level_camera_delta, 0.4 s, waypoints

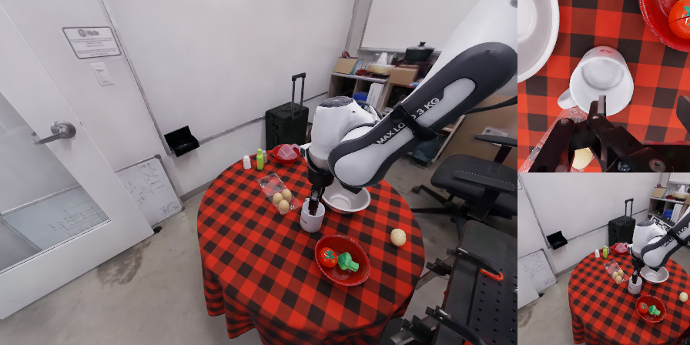R 163 485 422, 1 100 2, -45 2 -89, 69. Camera 642, -3 63 78, 100 5 0

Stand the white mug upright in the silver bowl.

R497500502497499501499
